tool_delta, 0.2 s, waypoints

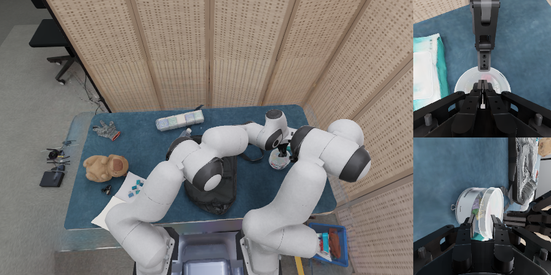R 472 1074 496, -77 58 26, -56 -81 18, 25. L 418 1046 517, 39 91 -13, -33 0 -95, 1. Camera 1160, 0 86 51, 100 0 0

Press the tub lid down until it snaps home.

R502499500500500500501 L500500500500500500499
